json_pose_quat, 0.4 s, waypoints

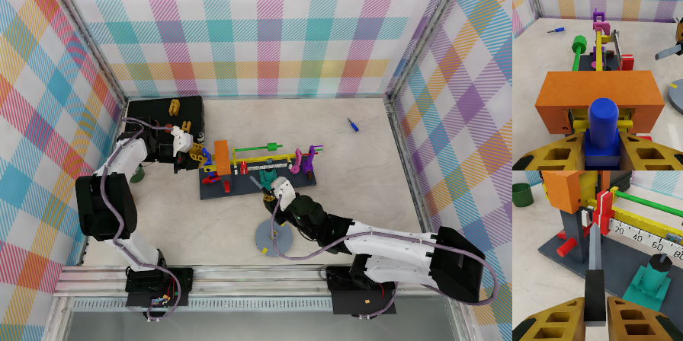R 212 -32 158, 69 61 -38, 66 -75 1, 13. L 337 169 187, 13 -94 -33, -99 -13 -1, 20. Camera -163 1 960, 50 1 -87, -1 -100 -1
{"right": {"position": [0.212, -0.032, 0.158], "rotation": [0.195, -0.774, -0.297, -0.523], "gripper": 0.013}, "left": {"position": [0.337, 0.169, 0.187], "rotation": [0.379, 0.612, -0.539, 0.437], "gripper": 0.020}}

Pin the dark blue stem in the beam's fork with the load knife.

{"right": {"position": [0.212, -0.032, 0.159], "rotation": [0.196, -0.775, -0.297, -0.523], "gripper": 0.000}, "left": {"position": [0.337, 0.169, 0.172], "rotation": [0.381, 0.617, -0.536, 0.432], "gripper": 0.000}}
